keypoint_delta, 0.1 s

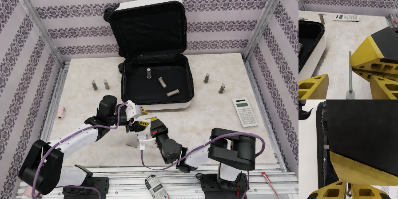R -16 806 407, -37 1 93, -3 -100 0, 3. L -49 805 413, 92 35 16, 17 0 -98, 45. Camera 977, -4 84 54, 100 4 0

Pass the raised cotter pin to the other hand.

R500500500500495500500504500 L499501499499502504500502495
